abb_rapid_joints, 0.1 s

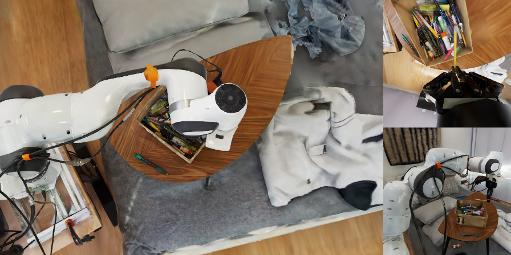R joints -16 19 -7 -81 0 100 63, 611 -247 171, -5 -4 -100, 99 9 -5, 5. Camera 455 -373 1290, 8 16 -98, 88 -48 0
MoveAbsJ [-16.0,19.1,-6.6,-81.4,0.2,100.0,63.4], vmax, fine, tool0;
g_MoveTo 4.7;

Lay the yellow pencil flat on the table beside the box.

MoveAbsJ [-17.9,29.1,-9.5,-66.5,4.4,91.7,80.4], vmax, fine, tool0;
g_MoveTo 0.2;
